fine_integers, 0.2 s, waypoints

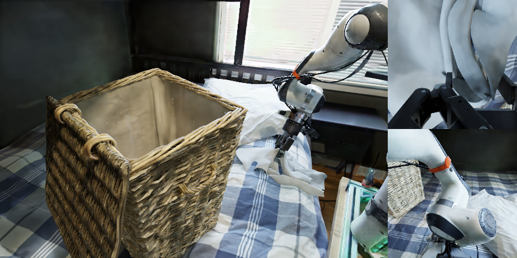R 381 -236 92, 16 55 -82, -45 78 43, 56. Camera 229 665 734, 49 -70 -52, -82 -58 1
38124,-23571,9179,-5775,26922,7540,5581

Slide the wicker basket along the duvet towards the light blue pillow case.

37884,-24965,16179,-5736,26981,7398,8560
